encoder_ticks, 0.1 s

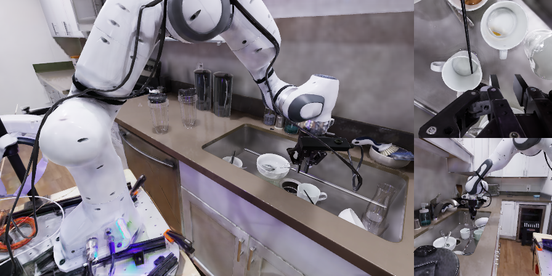R joints -20 35 1 -103 1 140 -66, 624 -216 15, 2 1 -100, -74 67 -1, 24. Camera -25 -493 480, 53 71 -47, 80 -60 -1
1822,2442,2055,877,2059,3636,1293,24

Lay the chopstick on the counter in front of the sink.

1798,2509,2060,965,2055,3608,1236,24
